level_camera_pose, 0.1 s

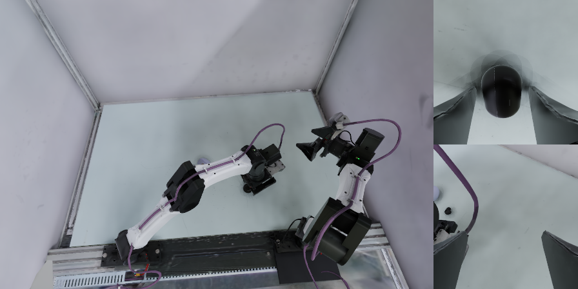R 309 722 511, -67 13 73, 74 0 68, 85. L 125 941 424, 20 97 12, 48 0 -88, 60. Camera 956, -1 83 56, 100 2 0
R577680378433513573574500568085 L531735356520597512548500412060

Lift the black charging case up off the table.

L531735356521597511548500412017
